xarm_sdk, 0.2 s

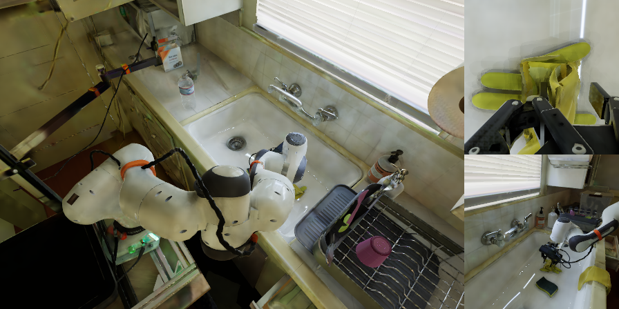R 629 -141 44, 17 2 -98, 98 2 17, 49. Camera 60 -463 1006, 36 50 -79, 81 -59 0
arm.set_servo_cartesian([629.1, -141.3, 43.6, 170.0, -0.7, 91.5])
arm.set_gripper_position(470)

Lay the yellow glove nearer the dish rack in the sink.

arm.set_servo_cartesian([624.5, -142.2, 92.2, 170.1, -0.5, 91.6])
arm.set_gripper_position(464)
